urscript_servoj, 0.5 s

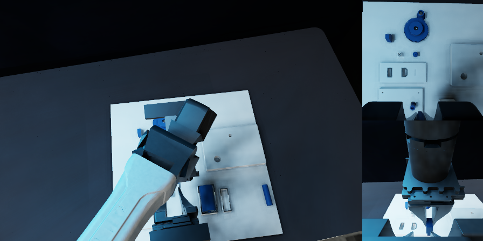R joints 63 94 31 48 67 14, 287 -19 116, 99 -8 -10, -8 -100 -1, 26. L joints -43 118 105 -60 -12 -34, 326 -35 110, 34 -4 -94, -11 -99 0, 9. Camera 152 -4 769, 41 -10 -91, -23 -97 0
servoj([1.1046, 1.6355, 0.5363, 0.8455, 1.1756, 0.2441]) # right
rq_move(164) # right
servoj([-0.7467, 2.0665, 1.8341, -1.0504, -0.2027, -0.5974]) # left
rq_move(223) # left

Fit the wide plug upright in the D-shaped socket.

servoj([0.9473, 1.1677, 0.5523, 0.1603, 0.9836, 0.3664]) # right
rq_move(165) # right
servoj([-0.6777, 2.2089, 2.0195, -1.1379, -0.1738, -0.5271]) # left
rq_move(255) # left
